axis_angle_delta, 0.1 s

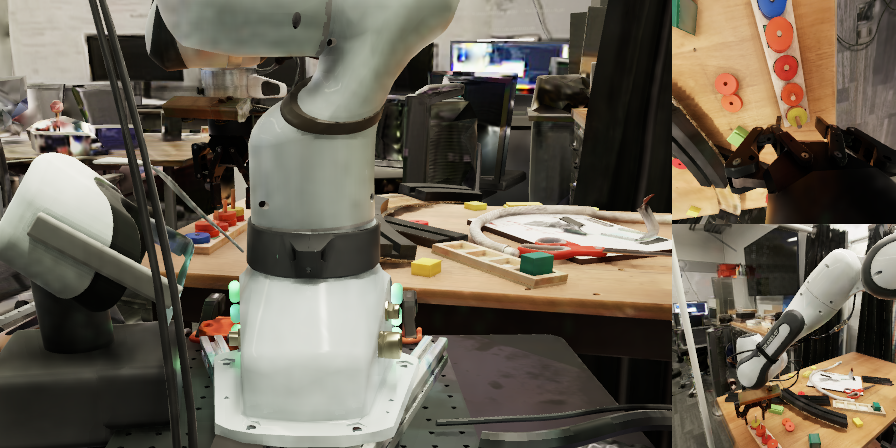R 609 174 41, 0 0 -100, 40 92 -1, 58. Camera -714 -50 274, 98 4 -20, 4 -100 0

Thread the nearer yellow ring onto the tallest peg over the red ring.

position: -0.3 0.0 4.2; rotation: 0.90 -0.43 0.08 0.2; gripper: 5.8
